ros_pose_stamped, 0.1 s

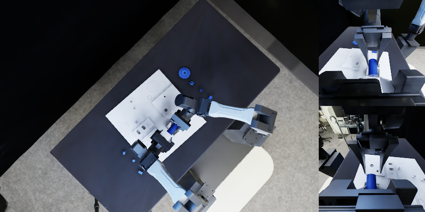R 347 39 96, -1 86 -51, 100 1 -1, 29. L 353 102 97, 1 -87 -49, -100 -1 -1, 55. Camera 402 99 1428, 5 -6 -100, -75 -66 0
right_pose: {position: {x: 0.3474, y: 0.0393, z: 0.0955}, orientation: {x: -0.615, y: -0.614, z: -0.345, w: 0.354}}
right_gripper: {position: 0.0294}
left_pose: {position: {x: 0.3532, y: 0.1024, z: 0.0970}, orientation: {x: 0.614, y: -0.608, z: 0.360, w: 0.351}}
left_gripper: {position: 0.0546}

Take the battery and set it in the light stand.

right_pose: {position: {x: 0.3474, y: 0.0393, z: 0.0953}, orientation: {x: -0.615, y: -0.614, z: -0.345, w: 0.354}}
right_gripper: {position: 0.0186}
left_pose: {position: {x: 0.3488, y: 0.0842, z: 0.0961}, orientation: {x: 0.625, y: -0.600, z: 0.352, w: 0.355}}
left_gripper: {position: 0.0550}
